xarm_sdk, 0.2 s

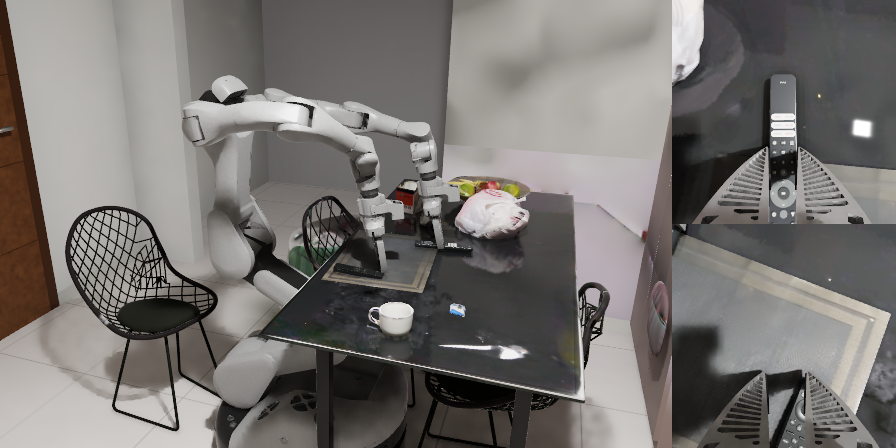R 494 43 29, 16 8 -98, 44 -90 0, 49. L 633 307 25, 21 2 -98, 15 -99 1, 34. Camera 962 -1668 813, -32 88 -34, 94 34 0
right.set_servo_cartesian([494.4, 42.7, 29.3, 179.9, -10.2, 26.2])
right.set_gripper_position(347)
left.set_servo_cartesian([633.2, 306.8, 24.6, 179.5, -12.5, 8.7])
left.set_gripper_position(240)

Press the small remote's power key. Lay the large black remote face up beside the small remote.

right.set_servo_cartesian([493.9, 41.2, 30.7, 179.7, -10.0, 26.4])
right.set_gripper_position(353)
left.set_servo_cartesian([632.9, 307.5, 32.1, 179.6, -12.4, 8.7])
left.set_gripper_position(205)
